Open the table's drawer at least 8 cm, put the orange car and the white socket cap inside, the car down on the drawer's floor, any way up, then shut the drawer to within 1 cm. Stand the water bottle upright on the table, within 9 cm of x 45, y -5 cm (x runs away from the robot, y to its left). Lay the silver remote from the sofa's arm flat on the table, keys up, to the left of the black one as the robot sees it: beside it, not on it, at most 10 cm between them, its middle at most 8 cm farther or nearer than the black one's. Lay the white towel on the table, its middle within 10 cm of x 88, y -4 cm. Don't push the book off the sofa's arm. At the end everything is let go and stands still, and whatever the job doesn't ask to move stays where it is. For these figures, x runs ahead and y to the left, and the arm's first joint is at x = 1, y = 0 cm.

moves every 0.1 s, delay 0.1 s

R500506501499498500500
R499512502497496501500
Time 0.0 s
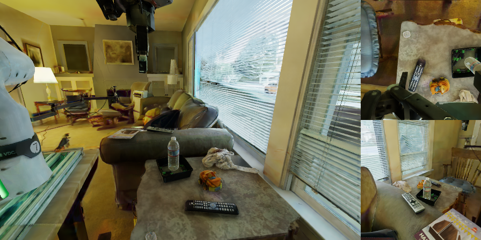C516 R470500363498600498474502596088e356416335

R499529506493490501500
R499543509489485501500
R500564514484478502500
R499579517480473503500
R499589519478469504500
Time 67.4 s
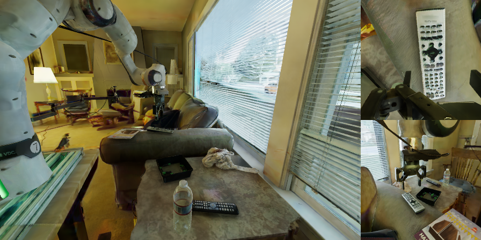C516 R464571492498600503527498596080e414447399

R499515502497498498500
R499514502497498499500
R499510502
R500505502
hold
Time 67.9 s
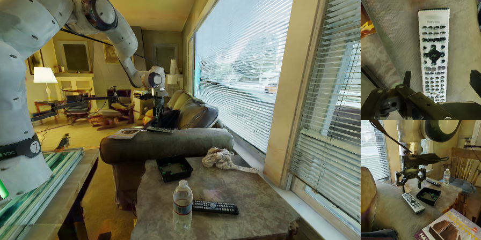C516 R463575492499600500523500597080e415449401

R501497500
R500497499
R499498498
R499499498
R499499498
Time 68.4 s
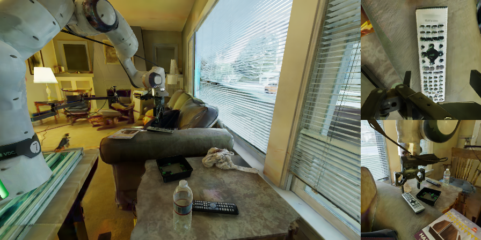C516 R464575493500600500524500597080e415450402

R499499498
R499499498
R499499498
R499499498
R499501498
R500504498
R501513497500498500500
R503520497
R505532498501496500500
R508542500502496500500
R508544503502496499500
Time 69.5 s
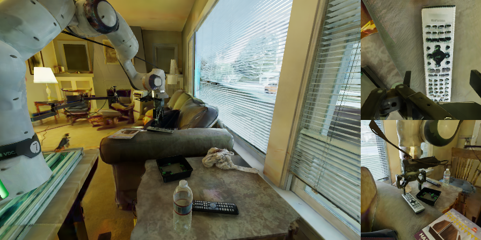C516 R463579491499600498524502597080e415451403

R507543506503497499500
R507533508503497499500
R507524511503497499500
R507514511503497499500
R507508511503497499500
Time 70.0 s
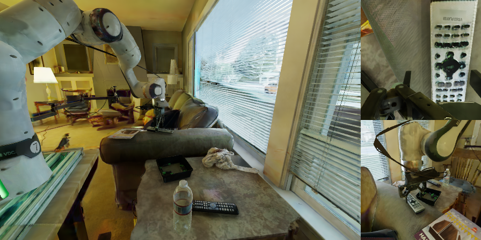C516 R463591489499600497522503597080e417457405

R507505510504498499500
R506505509503498499500
R506505509503498499460
R506506508503498499460
R505506507503498500460
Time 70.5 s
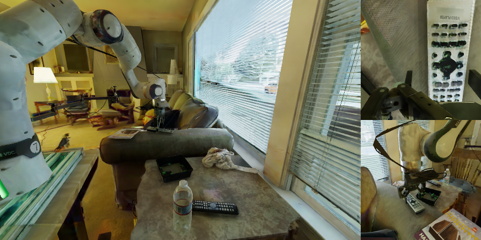C516 R464591490499600498522502598072e417458406

R503505505502499500460
R502503503501499500460
R500501502501500501460
R500501501501500501460
R500501501501501501460
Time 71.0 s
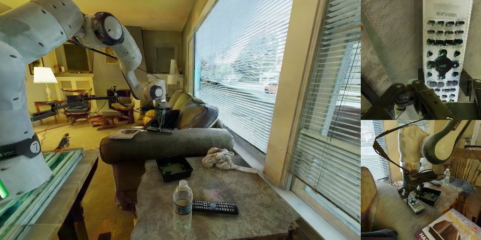C516 R465593491500600500520500598049e418460406

hold
hold
hold
hold
hold
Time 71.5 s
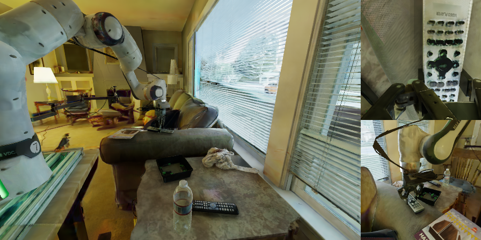C516 R466593492500600500521500598049e418460406

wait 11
R499497500
R499495500
R500485497
R502476493
R511464478
R520453462499499500490
R531459438
R537469420498498500490
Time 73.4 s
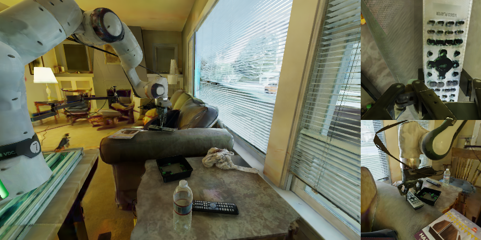C516 R470588489500600502520498598049e419457403

R540480409498497500490
R539488406499497500490
R538491407499497500490
R536491410
R536490413500497499490
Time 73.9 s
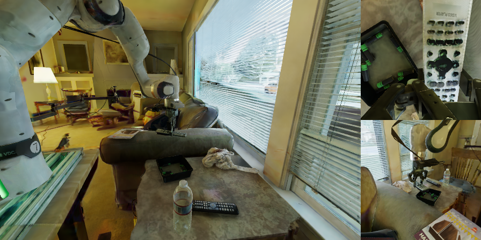C516 R488587459499600500517500599049e426447391

R535489415500497499490
R535492416500497499490
R536497417500497500490e516486462
R535506420500497500490e520495465
R535515423500496500490
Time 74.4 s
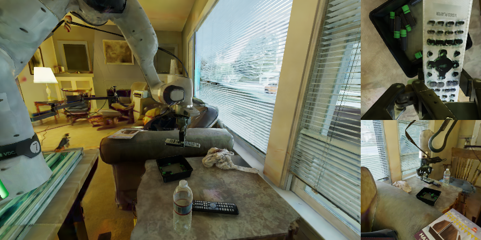C516 R505590428499600500514500599049e434445380

R534528429500496499490
R533540434499496499490
R533549439499496499490
R536553442499496499490
R534556455500496499490
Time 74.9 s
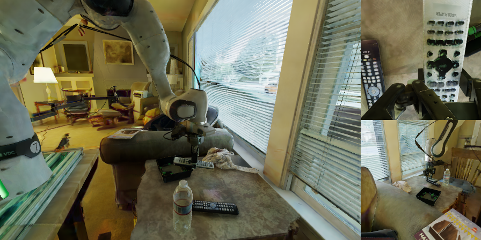C516 R517603399499600500511500599049e445452370

R530559465500497499490
R522555482499497499490
R515550494499497499490
R511535503499498498490
R510521505
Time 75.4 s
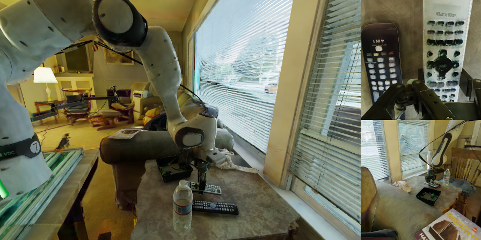C516 R523625387498600501509499600049e455469365

R510507503
R510498500
R506498499
R505498498
R503499498
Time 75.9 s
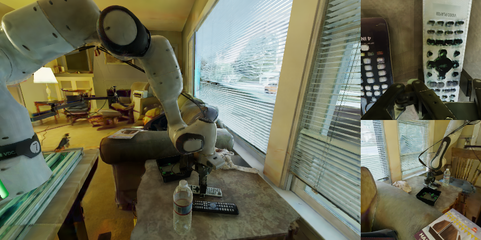C516 R525629389500600502508498600049e456474366

R502499497
R501499497
R500499497
R499499497
R499499498
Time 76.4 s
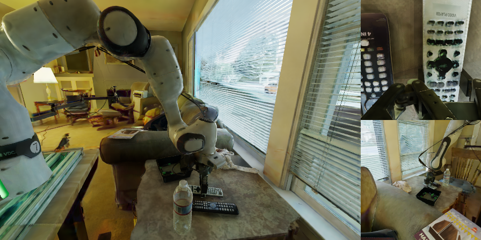C516 R526629389500600501508499600049e457474366

R499499499
hold
R498499500
R498499500
R498499500
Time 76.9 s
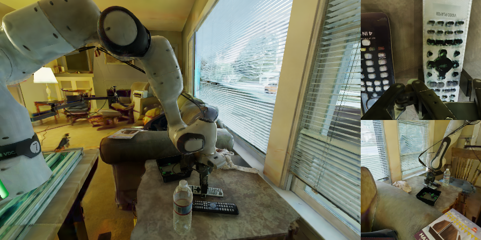C516 R526629388501600500508500600049e456474366

R498499500
hold
hold
hold
R499499500500500501519
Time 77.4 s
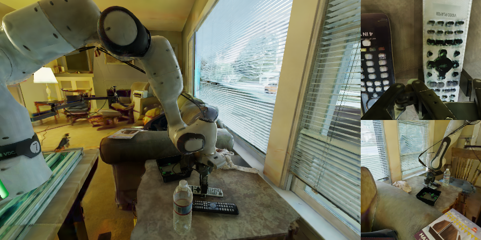C516 R526629388500600500508500600049e456474366

R499499500500500501519
R499499500500500500519
R501498501500500500512
R501494501
R501490501
